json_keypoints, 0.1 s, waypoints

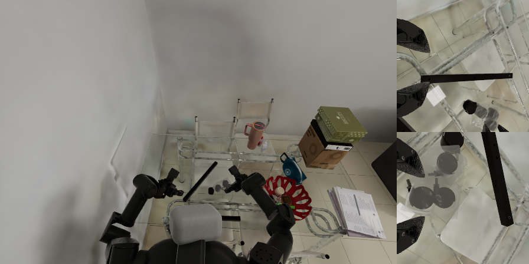R 595 -216 29, 35 31 -88, 66 -75 0, 72. L 500 131 135, 47 -32 -82, -55 -83 1, 55. Camera -119 -22 1303, 70 3 -71, 6 -100 1
{"right": {"points": [552.8, -253.3, 134.8, 565.1, -182.0, 28.7, 625.4, -250.9, 28.9]}, "left": {"points": [442.7, 169.8, 233.4, 479.0, 100.2, 135.2, 520.3, 162.5, 134.8]}}

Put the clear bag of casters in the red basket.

{"right": {"points": [552.9, -253.4, 134.3, 578.3, -197.0, 28.2, 612.4, -236.0, 28.3]}, "left": {"points": [443.2, 170.7, 233.4, 478.8, 100.7, 135.2, 520.8, 162.9, 134.8]}}
